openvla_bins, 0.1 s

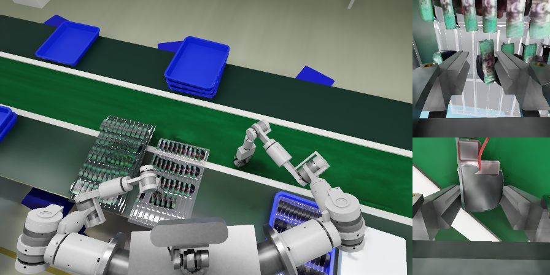R 217 151 1483, 0 49 87, 88 -42 23, 46. L -292 294 1354, -12 46 88, 96 27 -1, 32. Camera 1399, 0 -49 -87

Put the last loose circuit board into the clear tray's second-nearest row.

128 127 127 128 128 128 138 129 127 127 128 128 128 135
